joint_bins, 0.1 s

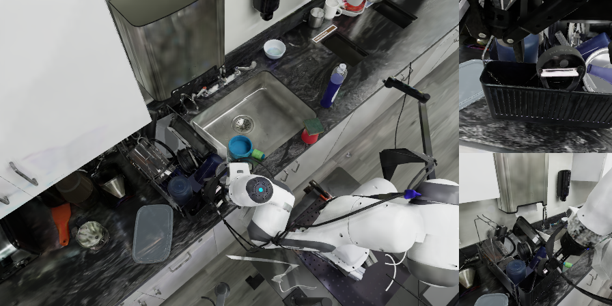R joints -4 -33 51 -160 21 157 19, 369 261 392, 44 3 -90, 13 -99 3, 88. Camera 49 510 1491, 34 -31 -89, -67 -74 0

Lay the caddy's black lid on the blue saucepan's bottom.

126 130 130 128 128 130 128 254
